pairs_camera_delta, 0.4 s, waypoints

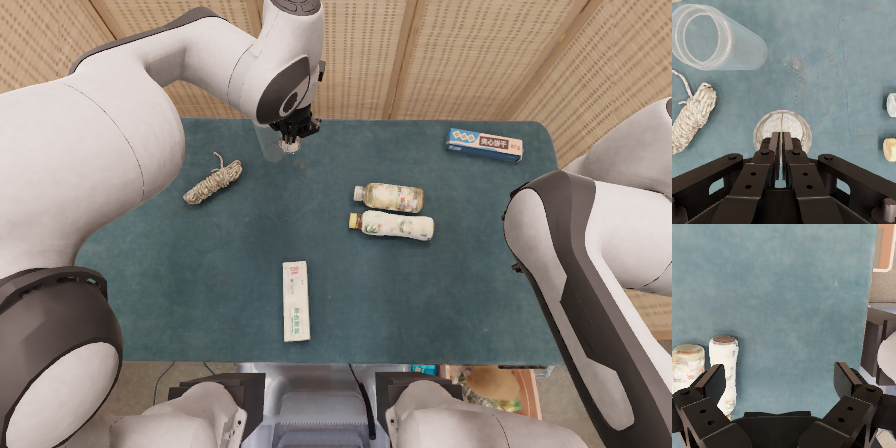R 311 31 595, -3 37 93, 1 93 -37, 85. L -101 -192 742, -15 30 94, 97 25 7, 2. Camera 877, 2 -35 -94

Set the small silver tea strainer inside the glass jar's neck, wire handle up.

R: position x=+0 y=+0 z=+0 rotation rx=-0.1 ry=-0.1 rz=+0.0 | L: position x=-59 y=-85 z=+26 rotation rx=-0.8 ry=-1.1 rz=+1.8 grip=-2
